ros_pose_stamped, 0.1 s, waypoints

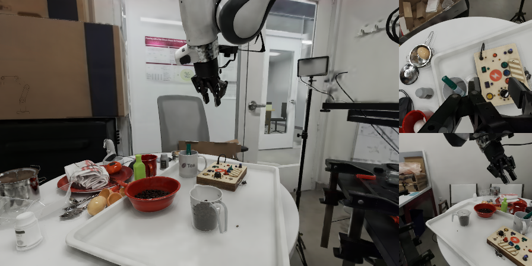R 573 -172 311, 5 -59 -81, -95 21 -22, 38. Camera 335 482 322, 40 -90 -18, -92 -40 1
pose: {position: {x: 0.5733, y: -0.1721, z: 0.3110}, orientation: {x: 0.570, y: -0.761, z: 0.264, w: 0.162}}
gripper: {position: 0.0376}

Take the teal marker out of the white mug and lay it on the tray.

pose: {position: {x: 0.6158, y: -0.1770, z: 0.2603}, orientation: {x: 0.645, y: -0.674, z: 0.307, w: 0.190}}
gripper: {position: 0.0377}
